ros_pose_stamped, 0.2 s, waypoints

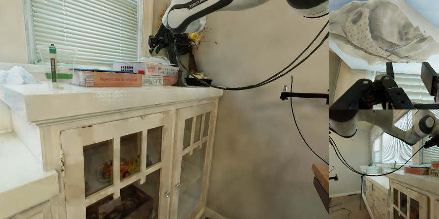R 879 -341 181, 67 -38 -64, 41 91 -11, 39. Camera 396 509 63, 42 -89 -20, -90 -44 6
pose: {position: {x: 0.8793, y: -0.3406, z: 0.1811}, orientation: {x: 0.169, y: 0.890, z: -0.135, w: 0.401}}
gripper: {position: 0.0387}

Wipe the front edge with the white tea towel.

pose: {position: {x: 0.8939, y: -0.3418, z: 0.1714}, orientation: {x: 0.172, y: 0.881, z: -0.154, w: 0.413}}
gripper: {position: 0.0382}
